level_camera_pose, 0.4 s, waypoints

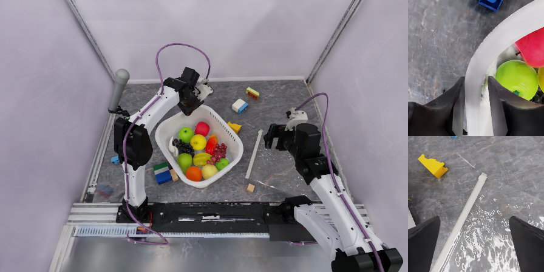R 270 683 385, -13 50 86, 99 12 8, 84. L -97 721 549, 16 91 39, 57 24 -78, 25. Camera 853, -3 87 50, 100 3 0
R568671346487550586599512508084 L476680387516591539557524422025

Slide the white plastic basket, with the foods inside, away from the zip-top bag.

L461677393502588547568533434000
